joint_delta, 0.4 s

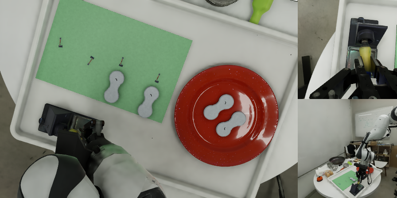R joints -1 37 11 -125 69 158 43, 517 136 69, 10 47 -88, 98 -19 0, 18. Camera 725 -34 855, -15 2 -99, 2 -100 -3

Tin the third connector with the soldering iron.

R494500500498506498491483
